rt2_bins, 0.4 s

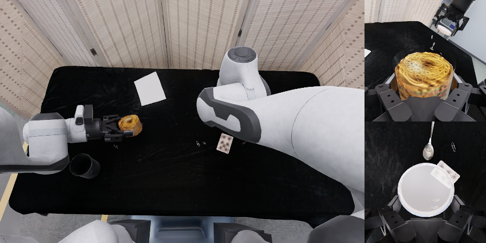R 478 -147 164, -2 -3 -100, -95 -32 3, 82. L 423 213 153, 25 -91 -32, -80 -38 46, 80. Camera 133 -9 861, 41 2 -91, 4 -100 -1

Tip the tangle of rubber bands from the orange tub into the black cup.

0 117 92 131 128 128 129 129 106 148 142 120 154 134 133
